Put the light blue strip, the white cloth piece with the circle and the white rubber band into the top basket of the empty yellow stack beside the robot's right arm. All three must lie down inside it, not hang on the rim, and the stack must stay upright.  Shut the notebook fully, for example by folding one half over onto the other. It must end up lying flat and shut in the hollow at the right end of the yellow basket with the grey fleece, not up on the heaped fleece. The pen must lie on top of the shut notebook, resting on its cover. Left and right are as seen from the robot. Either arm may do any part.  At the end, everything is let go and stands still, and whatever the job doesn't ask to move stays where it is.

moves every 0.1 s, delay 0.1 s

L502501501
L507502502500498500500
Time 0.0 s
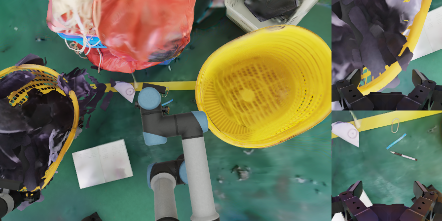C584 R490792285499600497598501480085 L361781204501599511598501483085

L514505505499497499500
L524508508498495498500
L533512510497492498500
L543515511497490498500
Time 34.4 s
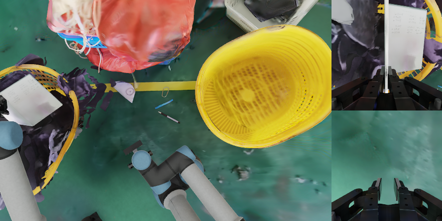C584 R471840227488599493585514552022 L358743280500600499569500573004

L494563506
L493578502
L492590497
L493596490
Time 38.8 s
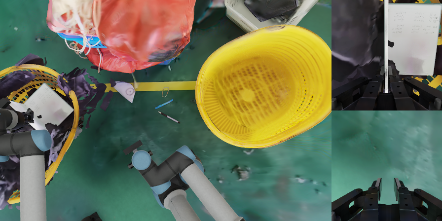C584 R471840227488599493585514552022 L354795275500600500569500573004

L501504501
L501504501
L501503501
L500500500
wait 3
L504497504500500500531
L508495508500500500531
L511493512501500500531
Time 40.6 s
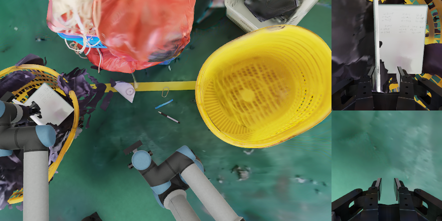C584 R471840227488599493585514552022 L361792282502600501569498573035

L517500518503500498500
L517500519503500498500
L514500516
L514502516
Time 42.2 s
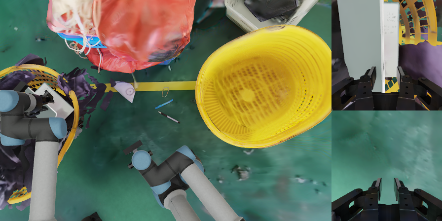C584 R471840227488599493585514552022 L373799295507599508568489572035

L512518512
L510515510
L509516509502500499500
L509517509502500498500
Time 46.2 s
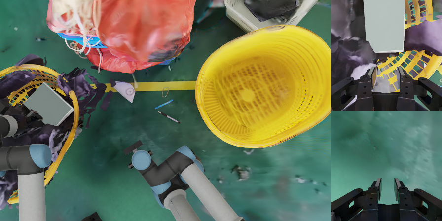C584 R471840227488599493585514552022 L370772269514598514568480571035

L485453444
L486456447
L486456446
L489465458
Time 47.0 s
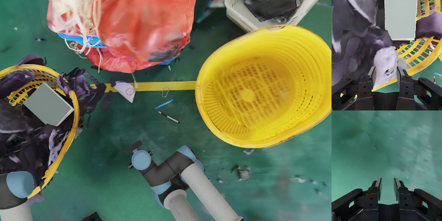C584 R471840227488599493585514552022 L364757250514598514568480571035

L499493496
L500494497
L500496499
L500498500
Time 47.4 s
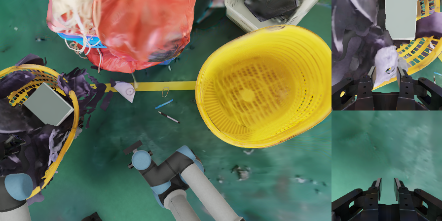C584 R471840227488599493585514552022 L364755249514598514568480571035

hold
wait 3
R500500502
R500502507500499500500
R501504515501497501500
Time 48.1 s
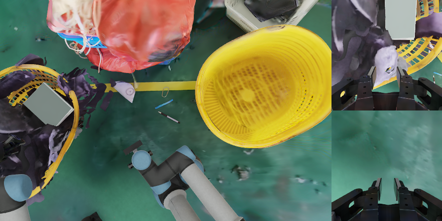C584 R471840227488599493585514552022 L364755249514598515568480571035

R502506525502495501500
R503509535503493502500
R506512544503491502500
R510515552504489502500
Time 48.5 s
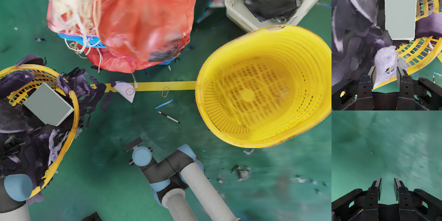C584 R471842234488599494582513556022 L364755249514598515568480571035

R515517559505488502500
R521519564505487502500
R528521567506486501500
R534522568506485501500
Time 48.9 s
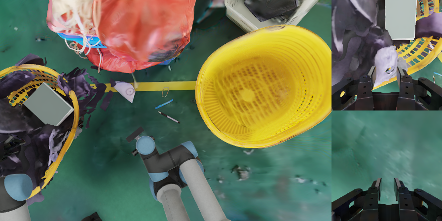C584 R475845248487599497576512564022 L364755250514598515568480571035

R540523568507485501500
R546523565507484500500
R551523561507484500500
R554522556506485499500
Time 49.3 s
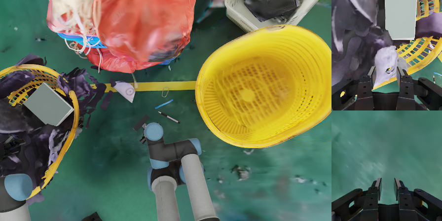C584 R485851264486599501567509574022 L364755250514598515568480571035

R556521550506485499500
R555520543506486499500
R553519536505487499500
R549517529505489498500
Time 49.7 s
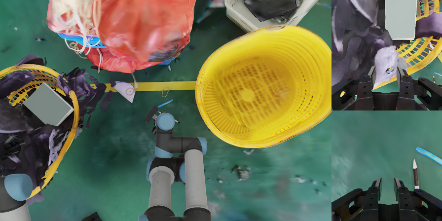C584 R499855276487599504557504582022 L364755250514598515568480571035

R543514523504490498500
R535512517503492499500
R526509512502494499500
R517506507501496499500
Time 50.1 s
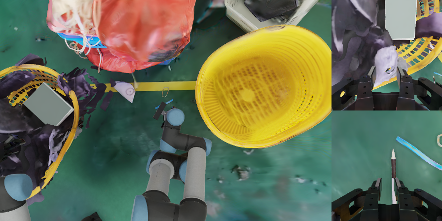C584 R509859281488599506550501586022 L364755250514598515568480571035

R510504504
R505502501
R502501500
hold
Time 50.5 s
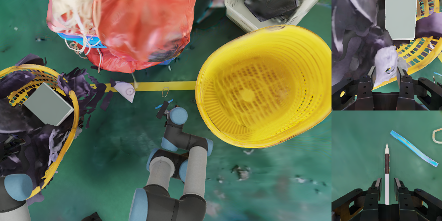C584 R511859282488599506549500587022 L364755250514598515568480571035

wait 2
R500502499
R500502499
R500503499
R500504499
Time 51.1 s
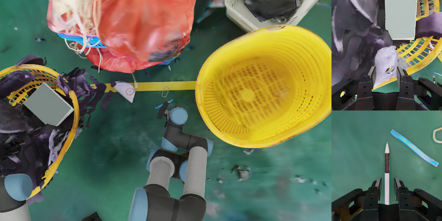C584 R511860282488599506549500587022 L364755250514598515568480571035

R500504499
R500504500
R500504500
R500504500
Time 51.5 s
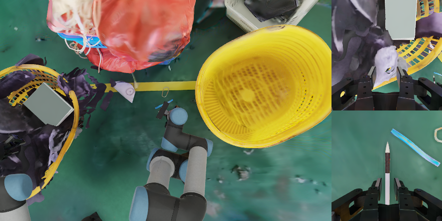C584 R511861282488599506549500587022 L364755250514598515568480571035

R500504499
R500504499
R500504499
R500504499
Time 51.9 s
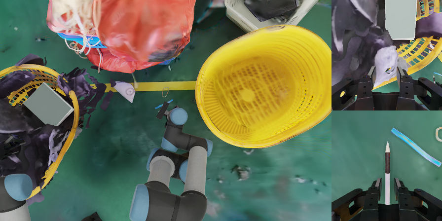C584 R511862282488599506549500587022 L364755250514598515568480571035

R500504499
R500503499
R500502500
hold
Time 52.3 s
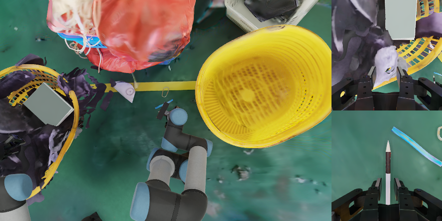C584 R511863281488599506549500587022 L364755250514598515568480571035

hold
hold
hold
hold
R500500500500501500478
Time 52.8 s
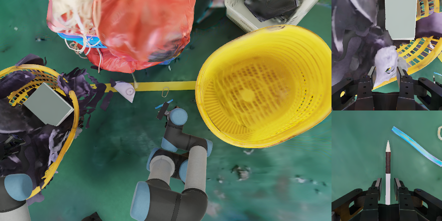C584 R511863281488599506549500587022 L364755250514598515568480571035

R500500500500501500478
R500500500500500500478
hold
R500500500500500500485
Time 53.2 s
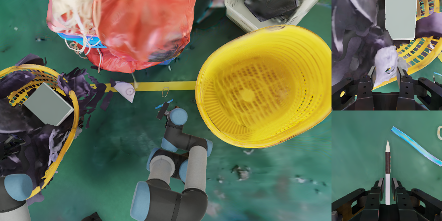C584 R511863281488599507549500587008 L364755250514598515568480571035

R500498499500500500492
R500498499500500500492
R500498499500500500492
hold
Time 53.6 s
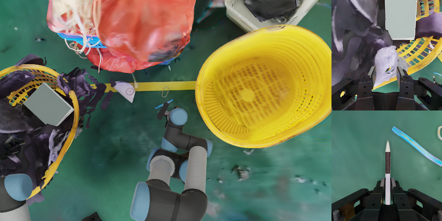C584 R511862281488599506549500587008 L364755250514598515568480571035

hold
hold
hold
hold
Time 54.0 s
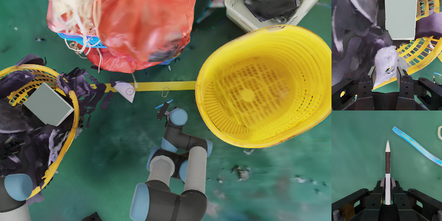C584 R511862281488599506549500587008 L364755250514598515568480571035

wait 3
R499493501
R498486501
R488473501501498500492
R478462500501496500492
R464450499501494500492
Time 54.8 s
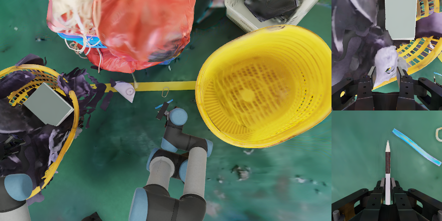C584 R510858281488599506548500587008 L364755250514598515568480571035

R454441499500492500492
R446435498500491500492
R441432497500491500492
R454447497500493500492
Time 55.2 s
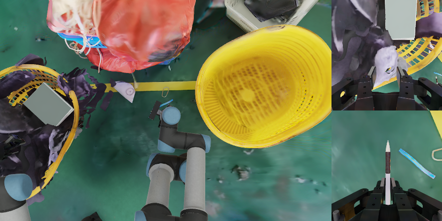C584 R499845281488599506543500590008 L364755250514598515568480571035

R452447497500493500492
R449447497500493500492
R443444497500493500492
R437440497500493500492
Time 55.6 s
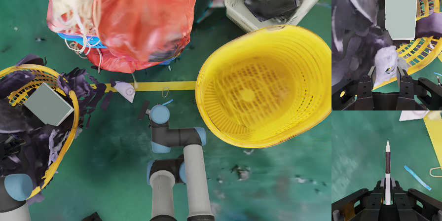C584 R487832281487599505537500593008 L364755250514598515568480571035

R432440497500491500492
R447454497500493500492
R445454497500492500492
R443454497500491500492
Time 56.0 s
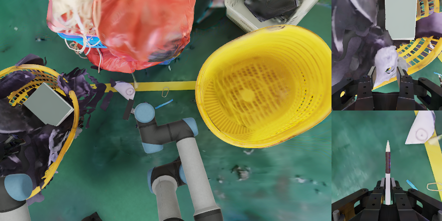C584 R473818281487599504531500595008 L364755250514598515568480571035

R437450497500490500492
R432447497500489500492
R428446497500489500492
R426445496500489500492
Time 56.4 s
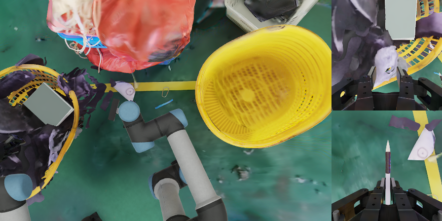C584 R458806281487599503523500597008 L364755250514598515568480571035

R443459497500492500492
R442459497500492500492
R440458497500492500492
R434454497500492500492
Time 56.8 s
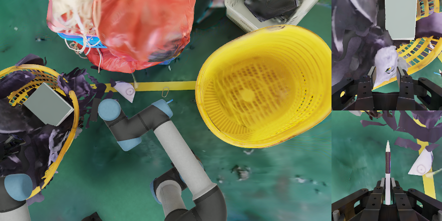C584 R443795281487599502516500599008 L364755250514598515568480571035

R429450496500491500492
R426448496500491500492
R424447496500490500492
R442460496500493500492
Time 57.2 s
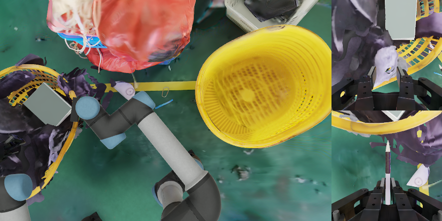C584 R427783281486599502508500600008 L364755250514598515568480571035

R441460496500492500492
R446463496500493500492
R445463497500493500492
R458472497500495500492
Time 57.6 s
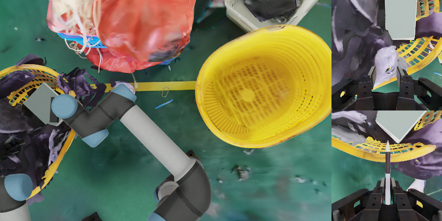C584 R413773280486599501502500600008 L364755250514598515568480571035

R471482498500496500492
R483490498
R490496499
R494499499
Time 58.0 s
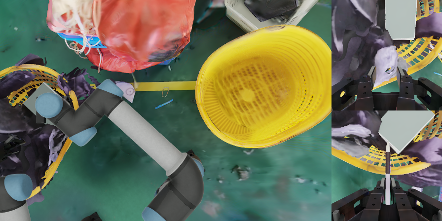C584 R407769280486599500499499600008 L364755250514598515568480571035

R496500499
R498501499
hold
hold
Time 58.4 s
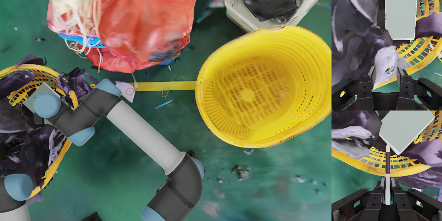C584 R406769280486599500499500600008 L364755250514598515568480571035

hold
R494505504
R476519513
R451541524
R425567535
R405593541
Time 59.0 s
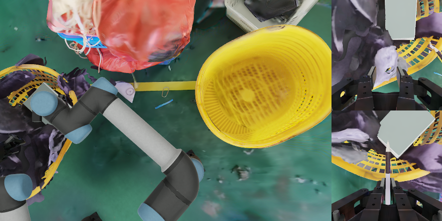C584 R398775284486599500498500600008 L364755250514598515568480571035

R421579533
R416593531
R419599527
R437579520
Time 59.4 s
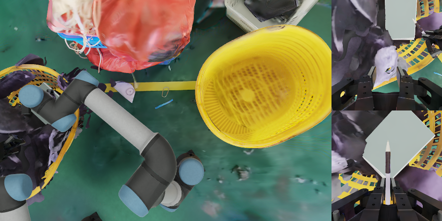C584 R378796292486599500498500600008 L364755250514598515568480571035

R442579516
R455564511
R469546507
R480529504
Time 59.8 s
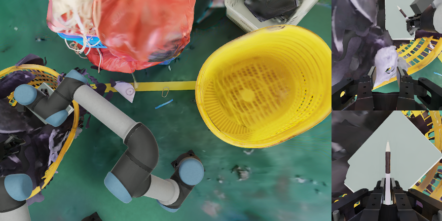C584 R365814296486599500498500600008 L364755250514598515568480571035

R490515503
R495507502
R498503501
hold
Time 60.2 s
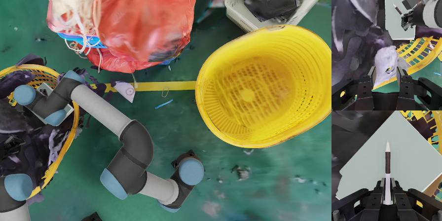C584 R362818297486599500498500600008 L364755250514598515568480571035

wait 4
R500501500
R500502500
R500503500
R500504500
R501504500
R501505500
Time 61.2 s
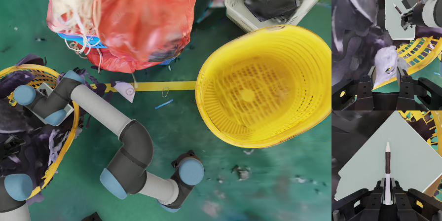C584 R362818297486599500499499600008 L364755250514598515568480571035

R501505500
R501506500
R501506500
R501506499
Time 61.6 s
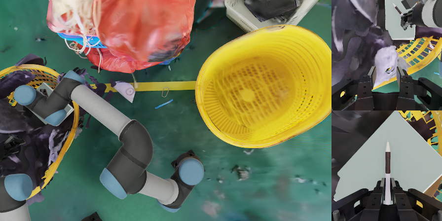C584 R362819297486599501499499600008 L364755250514598515568480571035

R501506499
R501505499
R501505499
R501505499
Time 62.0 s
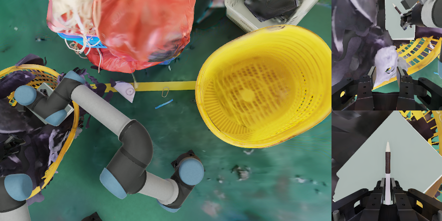C584 R362820297486599501499499600008 L364755250514598515568480571035

R501505499
R501505499
R500500500
hold
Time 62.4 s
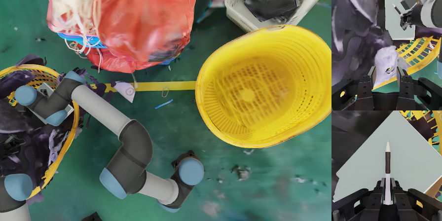C584 R362820297486599501499499600008 L364755250514598515568480571035

hold
R500498500
R499497500
R499496500
R499496501
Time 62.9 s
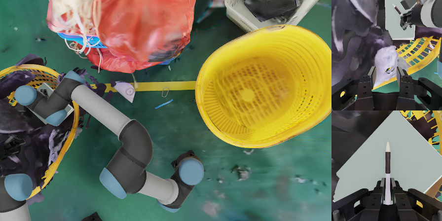C584 R362820297486599500499499600008 L364755250514598515568480571035

R499496501
R499496501
R499496501
R499496501
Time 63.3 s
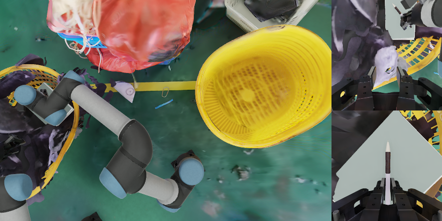C584 R362820297486599500499500600008 L364755250514598515568480571035

R499497501
R499497500
hold
hold
